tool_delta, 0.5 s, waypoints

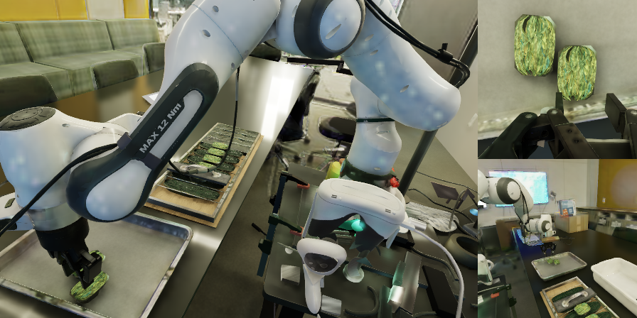R -262 509 345, 1 100 2, 89 0 -46, 48. Camera 586, 6 50 86, 99 -12 0

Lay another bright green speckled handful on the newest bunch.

R498500527500499500516
